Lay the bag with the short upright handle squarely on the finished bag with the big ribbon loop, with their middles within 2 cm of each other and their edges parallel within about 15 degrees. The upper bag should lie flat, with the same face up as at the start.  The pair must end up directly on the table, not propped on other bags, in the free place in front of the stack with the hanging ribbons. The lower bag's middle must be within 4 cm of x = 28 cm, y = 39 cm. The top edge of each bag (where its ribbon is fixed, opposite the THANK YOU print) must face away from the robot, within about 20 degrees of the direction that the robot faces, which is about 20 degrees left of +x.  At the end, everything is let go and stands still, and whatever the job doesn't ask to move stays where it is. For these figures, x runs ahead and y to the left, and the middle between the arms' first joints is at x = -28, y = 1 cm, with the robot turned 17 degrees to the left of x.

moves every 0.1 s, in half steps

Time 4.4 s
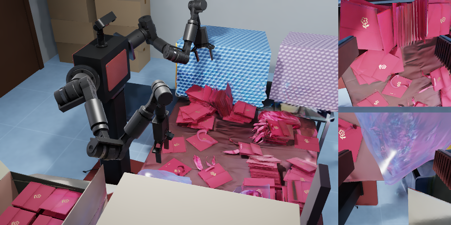C535 R490756534503600500466502406087e441725508 L557736739527596490589471464088e515711700

R505502507500498500461 L505506492502504499463
R511504517502496499461 L511510483504508499463
R512504521502494499470e493480486 L513512478504510499474
R513504519502494499490e489472481 L513512478504512499494e472504482
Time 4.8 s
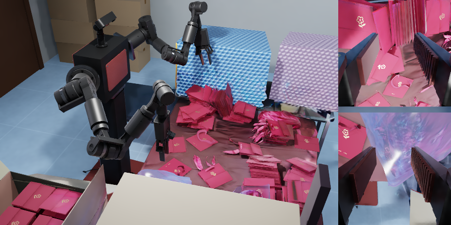C535 R492757537504600501469502405043e441724508 L559738735527596491587471459046e512712699

R508502510502496499506 L507508485502508499506e479498484
R507502512 L506508483502506499500
R511504517501496497500 L510512481504508499500
R512504521e496478489 L511514479504510499500
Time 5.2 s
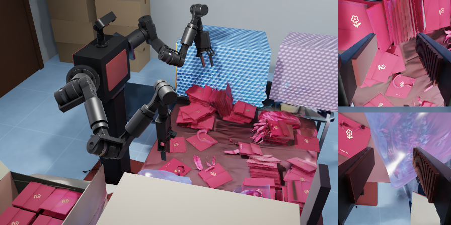C535 R494758539505600502471503404047e441722507 L561740732527596491585472455049e509713696

R512504521502496499500e496474489 L511514477504510499500
R513502517500494500500 L511514477504510499500
R511504517500496500500 L509514478504510500500
R512504521502496499500 L509514478504510500500
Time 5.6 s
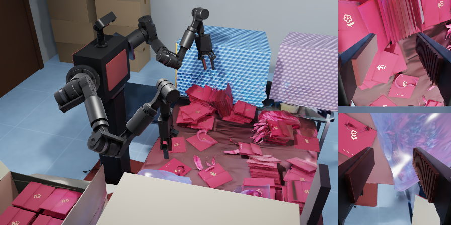C535 R496759544505600502475503403047e442719507 L563743727527596491581473448049e505716695

R511502517502496499500 L510510481504508499500
R511504517502496499500e501490497 L508512482504508499500
R511504519502496499500e501490497 L508514480504510499500
R511504519502496499500 L507514478504510500500
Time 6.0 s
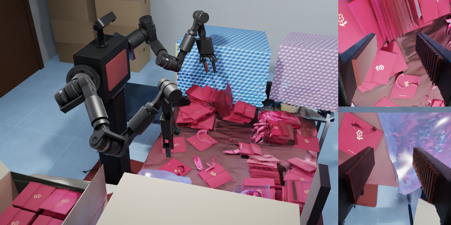C535 R499760547506600503478505403047e443718507 L565746722527596492577473442049e504722697

R511504519502496499500 L507514478504510500500
R511504519502496499500 L508516480504510499500
R512504521502496499500 L508516480504508499500
R512504521502496499500 L507514478504510500500
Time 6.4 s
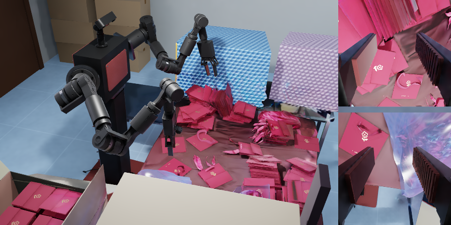C535 R501761551507600504481506402047e445719509 L566749717527596492573475437049e505728700

R511504517 L504512482504510500500
R511504517502496499500 L504514482504508499500
R511506519 L503516480504508499500
R511506519502496499500 L503516480504510500500
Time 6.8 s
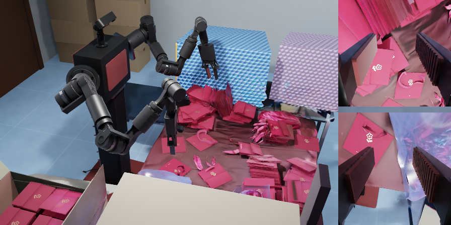C535 R503762554507600505484506401047e447720511 L567752712527596493569476432049e504732702

R511504519 L503514480504510500500
R512504521501496497500 L502514478504510500500
R512506521 L502516478504510500500
R511506519502496499500 L502516478504510499500
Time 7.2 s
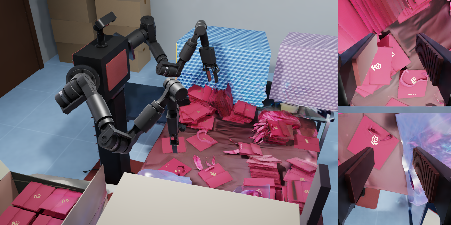C535 R506763558508599506486507401047e448720513 L567754708526596493565478427049e504735704

R511504517 L502514482504508499500
R511504517502498499500 L500514483504508500500
R511504519502496499500 L499514479504508500500
R511504519 L499516479504510500500
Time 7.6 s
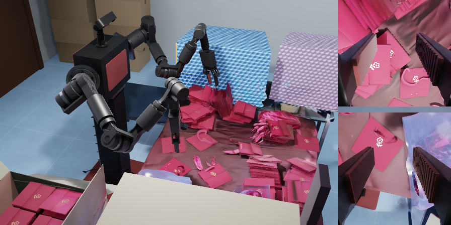C535 R508764561509599507490508401047e450721515 L567757703526597494561479423049e504738706

R511506519500496500500 L499516479504510500500
R511506519502496499500 L498516477504510500500
R512506521502496499500 L498516477504510499500
R511506519 L499516479504510499500
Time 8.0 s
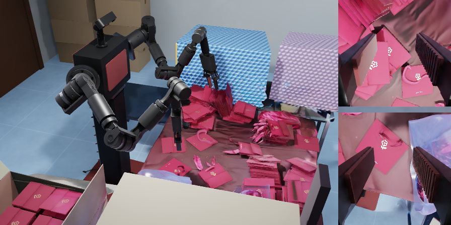C535 R510765565509599508493509401047e452722518 L567761698525597495554481418049e503741708

R509504518502498499500 L498514484504508500500
R509504518502496499500 L496514482504508500500
R511506519 L494516479504510500500
R511506519502496499500 L494516479503508501500
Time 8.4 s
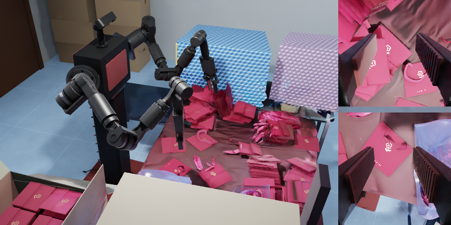C535 R513766569509599509496509401047e454722520 L566764693525597496549484415049e503743710

R511504519 L494516479503508501500
R511506519502496499500 L492516479504510500500
R512506521 L493516481504510500500
R511506519502498499500 L494516479504510500500
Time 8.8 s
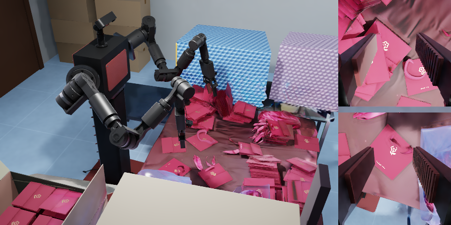C535 R515767572510599510499510401047e455723522 L565767689524597496545485412049e502745711

R509504518502496499500 L496514482504508500500e511510519
R509504518 L492514484504508500500e512512521
R511506519500496500500 L490516484504510500500
R511506519 L489516483503510501500
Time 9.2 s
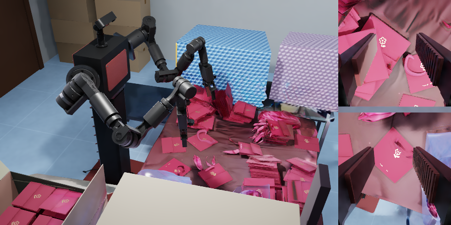C535 R517768576510599511502510401047e457723525 L563770684523597497538488408049e503747713

R511506519502498499500 L489516481503510501500
R511506519501496497500 L489518481504508500500e511510519
R511506519502496499500 L489518481504508500500e517510524
R511506519502496499500 L490516484504512500500
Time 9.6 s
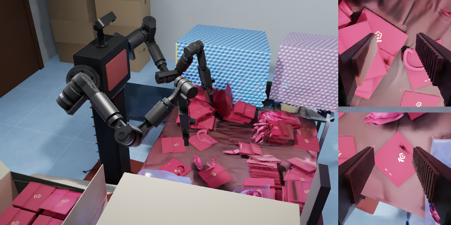C535 R519770580511599512505511401047e458724527 L560773679522597497532490406049e504748715

R511506517 L493514486504508500500
R509506518502498499500 L490514484504508500500
R511506519502496499500 L486516484503510501500e514506520
R511506519 L483518483503510501500e520508525
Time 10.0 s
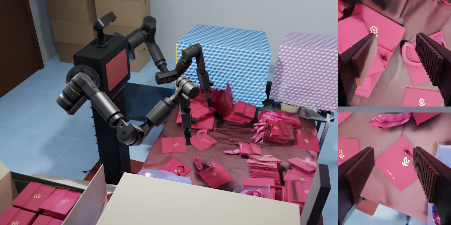C535 R522771583511599513508512401047e459724529 L557776675521598497526492404049e504749716

R511506519502496499500 L486518486504510500500
R511506519 L486518486504510500500
R511506519502496499500 L486518484504510500500
R511506519 L486518484503508501500e517502517
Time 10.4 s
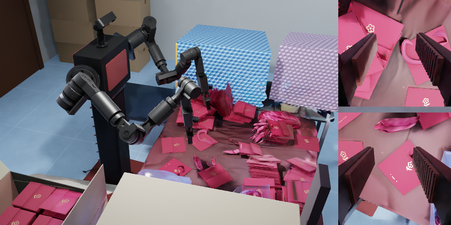C535 R524772587511598514511513401047e461725532 L554780671521598498520494402049e505749718

R508506516500498500500 L486514486503508501500e525500523
R509506518500496500500 L488514491504510500500
R512508521502496499500 L486518490504510500500
R512508521502496499500 L483520487503510503500
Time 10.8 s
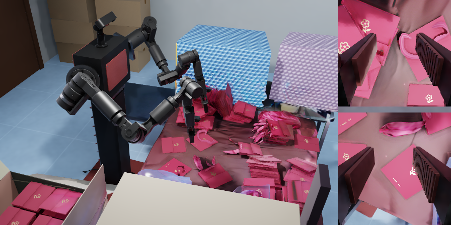C535 R526774591511598515514513402047e462725535 L552782669520598499514496401049e507749720

R512508521502496499500 L483518487503510503500e519498517
R512508521502496499500 L483518487504510500500e525496521
R513508523502496499500 L485518488504512500500
R511508519 L486516492503510501500
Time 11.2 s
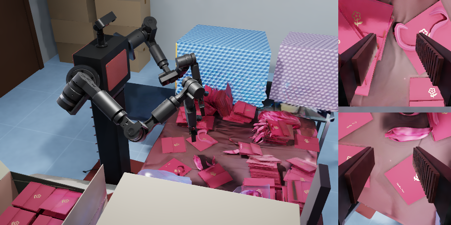C535 R529775595512598516518514403047e463725537 L548786665519598499507497400049e509749722

R511508519502496499500 L486516490503510501500
R515508522501494497500 L484518491505512502500e517494513
R515510524501496497500 L482520492505512502500e523492517
R513510525502496499500 L485518493504512500500
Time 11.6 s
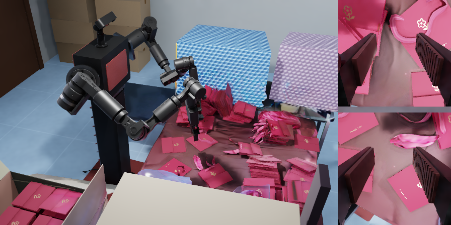C535 R532777599512598517522514403047e464726540 L544789662517598499498499400049e511749723

R513510525502494499500 L485518495503510503500
R513510523 L485518493503510503500
R513510523502496499500 L487516494503512503500e519492512
R513510525502494499500 L486516497503512503500e525490516
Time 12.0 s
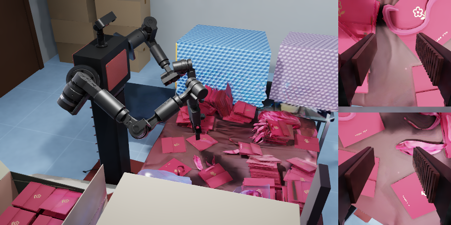C535 R535779604512597519526515405047e466726544 L540793660515599499489501401049e512748724

R513510525502494499500 L489516500504512500500
R515510522 L490516497503512501500
R515510522502496499500 L488516496503512503500
R513510523502494499500 L486516497503510503500e516492509
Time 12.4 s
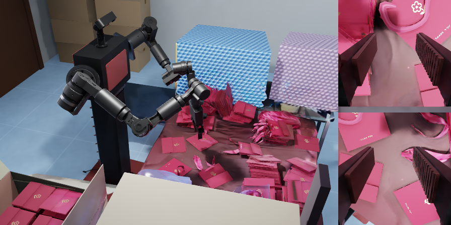C535 R537782608512597520530516406047e467726547 L538795659514599500481502402049e513748726

R513512523502494499500 L489514498503510501500e519490512
R513512523501494497500 L494514502503512501500
R513512523501496497500 L494514500503512503500
R515512522502496499500 L492514501503512503500
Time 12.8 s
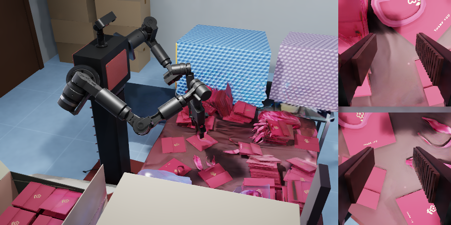C535 R540784612513597522534516407047e468726550 L536797658512599500474503404049e515747727

R515512524502494499500 L492514501503510503500
R513512523502494499500 L492514501503510501500e517490511
R512512521502494499500 L492512503503510501500e520488514
R512512521502494499500 L498510505503512503500
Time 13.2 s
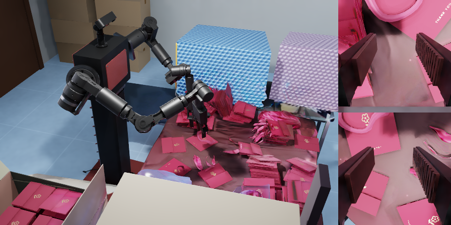C535 R543786617513596523539517410047e469726554 L534800657510599500466504406049e517746728

R513514523502494499500 L496510501503512503500
R513514523502494499500 L496512501501512502500
R513514523501494497500 L495512504501512502500
R512512521 L496512506503510503500
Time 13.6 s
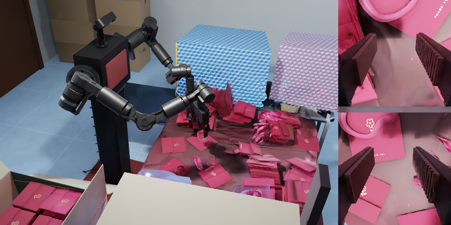C535 R546789622513596525544517412047e470726558 L533802657509600500457504410049e518745729

R512514521502494499500 L495510504503510503500e514490508
R514516520504492499500 L497510503503512503500e517490511
R514516520504494499500 L500510504501514504500
R512516521502494499500 L500510504501514502500
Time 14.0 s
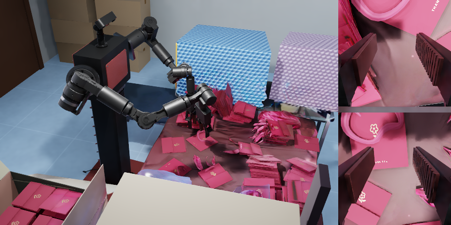C535 R548793626512595527550518415047e470726562 L532803657507600500448503415049e520744730

R511516519501494497500 L498510505501512502500
R509516518501492497500 L498510505503512503500
R507516514502492499500 L498508505503514503500
R509516514502494499500 L500506504501512504500
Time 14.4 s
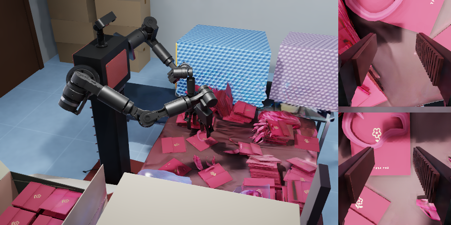C535 R550796629512595529555518418047e471725565 L532804657505600500440503420049e521744731

R509514512502496499500 L500506504501510504500
R506512511502496499500 L500506504501510502500
R505510509502496499500 L500504504501508502500
R505510507 L500504504501510502500
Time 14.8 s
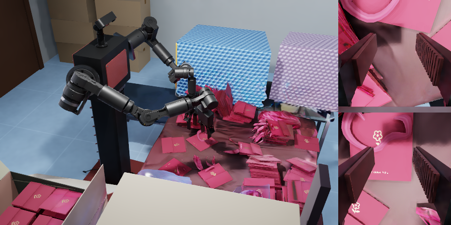C535 R551799631511595530558518421047e471725567 L532805657503600500434502425049e522743732

R505510507 L500504504501510502500
R504510505 L501504504501508502500e510490505
R504508505 L500506504503508501500e510490505
R504506505 L501504504503508501500
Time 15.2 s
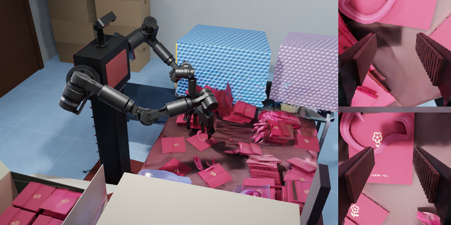C535 R552801632511595530558518421047e471725569 L531806657502600500429501430049e523742732

R501506504 L501502504501508502500
R501506504 L501502504501506502500
R503506503 L500504504501506502500
R503506503 L500504504
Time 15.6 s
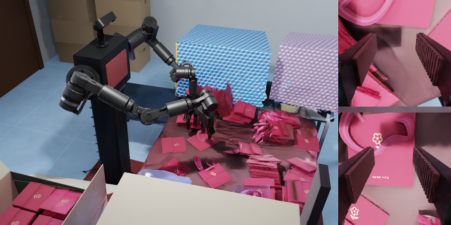C535 R552802633511595531559519421047e471725570 L531806657501600500425500433049e523742733

L500504504
R503502501 L500502504502504499500
R502504499 L500502504
R500504500 L501502504501504502500
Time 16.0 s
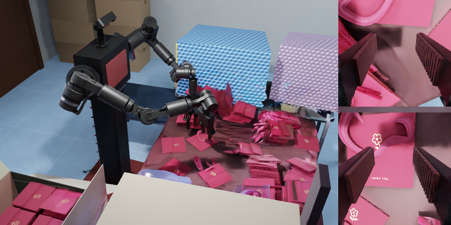C535 R552803633511595531559518421047e471725570 L531806657500600500424500435049e524742733

R501504502
R503504501 L501502502500504500500
R503504501 L500502500500506500500
R502504499 L500500500500506500500
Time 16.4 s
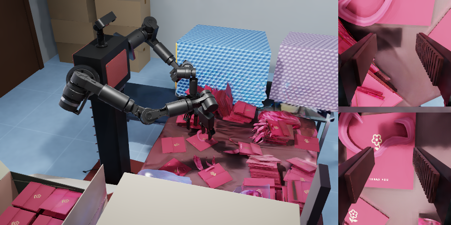C535 R553803633512595531559518421047e471725570 L531806657500600500423500437049e524742733

R500506500 L500500500500506500500
R502504499 L500500500501506502500
R503504501
R501504502 L500500500500504500500
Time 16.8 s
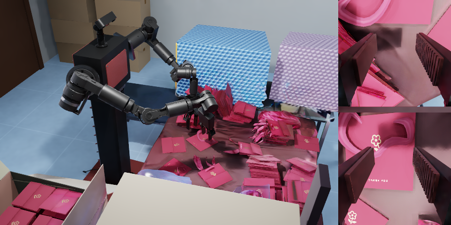C535 R553804634512594531559518421047e471725571 L531806658499600500421500438049e524741733

hold
hold
hold
hold
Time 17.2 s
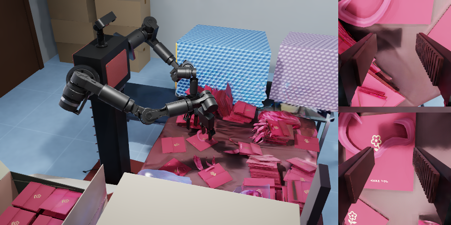C535 R553804634512594531559518421047e471726571 L531806658499600500421500439049e524741733

R503508497 L498510501
R504516492 L496518500
R504522492 L496524500
R502526495 L497524499500502500500
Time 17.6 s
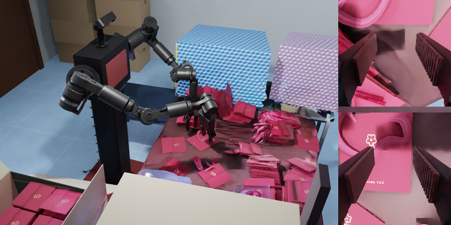C535 R554808633512594531559518421047e471726571 L531809657499600500420499440049e524742734

R501524497 L498524501
R499518498 L498518501
R499516498 L498516501
R501518497 L498516501
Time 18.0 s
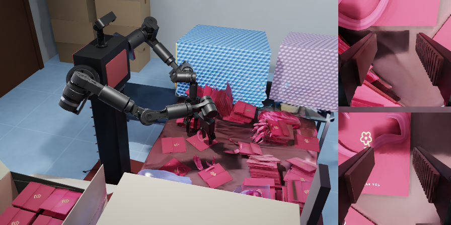C535 R554812632512594531559518421047e470727571 L531813658499600500420500440049e523744735

R501518497 L498516501
R499514498 L498516501
R500512500 L498514501
R500512500 L498512501
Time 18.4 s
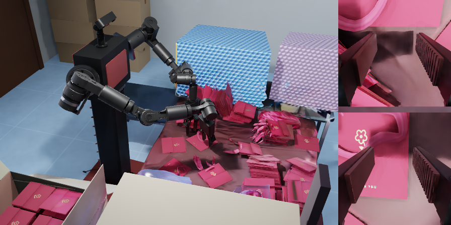C535 R554814632512594531559518421047e470728572 L531816658499600500420500440049e522745735

R500510500 L497510499
R500510500 L499510498
R500510500 L500510500
R500508500 L500508500
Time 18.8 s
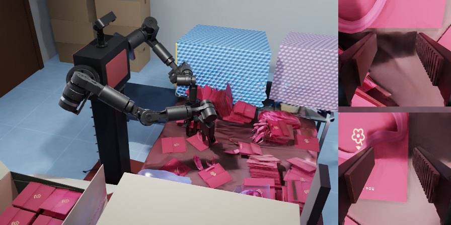C535 R554816632512594531559518421047e470728573 L531818658499600500420500440049e522745735

R500508500 L498508501
R500506500 L498508501
R500506500 L500506500
R500506500 L499506498
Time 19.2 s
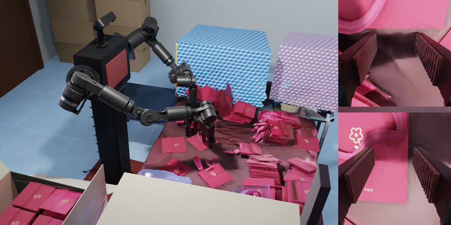C535 R554818632512594531558518421047e470728573 L531819658499600500420500440049e522746736

R498506501 L499506498
R498504501 L500504500
R499504503 L500504500
R501504502 L499506498
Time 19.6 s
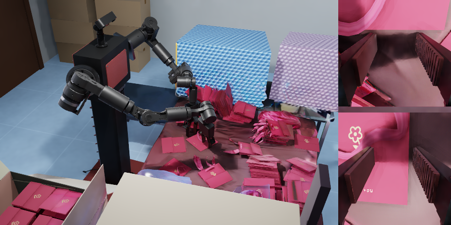C535 R554819632512594531558518421047e470729573 L531820657499600500420500440049e521746735

R500504500 L500504500
R498504501e496508495 L500502500
L501502497
R499502503 L503502497
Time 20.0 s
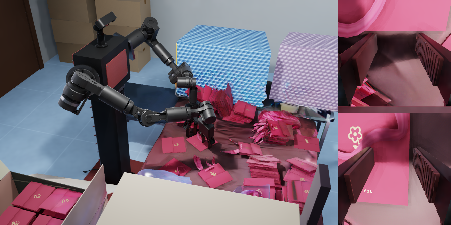C535 R554819632512594531558518421047e469729573 L531821657499600500420500440049e521746735

R498504505 L500502496
R498504505 L500502496
R499502503
R501502502501500497495
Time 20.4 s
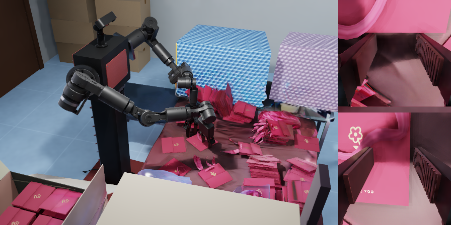C535 R554819632512594530558518421048e469730573 L532821657499600500420500440049e521746735

R499502503502500499495
R499502503500500500495
R499502503500500500495
R496502506500500500495
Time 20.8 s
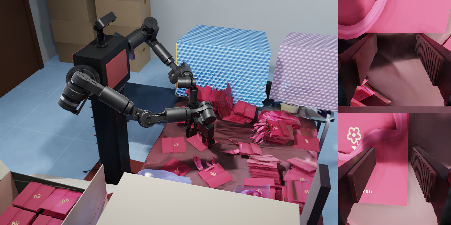C535 R554819632513594530558518421043e469730573 L532821657499600500420500440049e521746735

R497500503500500500495
R497502503501500502495
R494506502501500502495
R497500499500500500495
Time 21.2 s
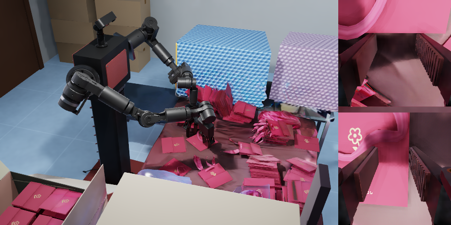C535 R554819632513594531558517421036e469730573 L532821657499600500420500440049e521746735

R498500501500500500495
R498500501500500500495
R498500501501500502495
R498502501501500502495
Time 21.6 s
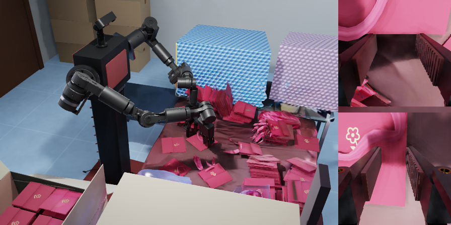C535 R554819632513594530559517421030e469731573 L532821657499600500420500440049e521746735

R499500503500502500495
R498500501500502500495
R496500501500500500495
R497500503501500502495
